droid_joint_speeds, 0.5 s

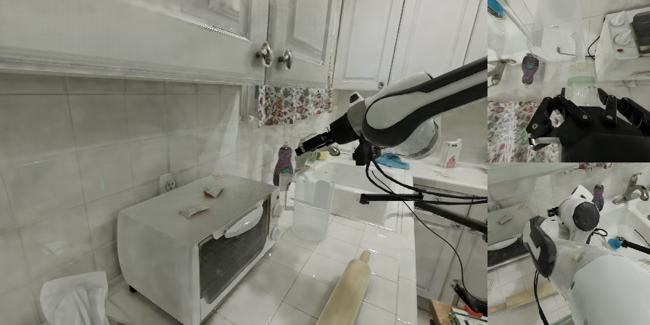R joints -35 -19 15 -144 35 180 -28, 550 -248 294, 75 -34 -57, 41 91 0, 79. Camera 484 503 471, 31 -90 -29, -94 -34 4

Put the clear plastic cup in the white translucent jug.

[-0.08, -0.04, -0.02, -0.03, -0.03, -0.05, 0.01, 0.10]
